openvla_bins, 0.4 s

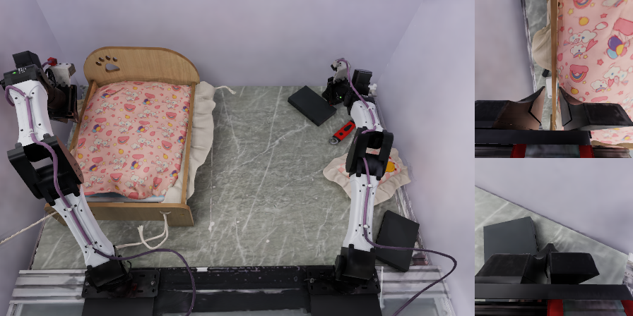R 339 -250 1270, -41 -44 80, 89 -37 25, 0. L -506 -122 996, -1 7 100, 100 1 1, 31. Camera 969, 3 -52 -86

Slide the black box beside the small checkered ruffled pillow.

104 149 111 127 126 128 0 128 128 128 128 128 128 90
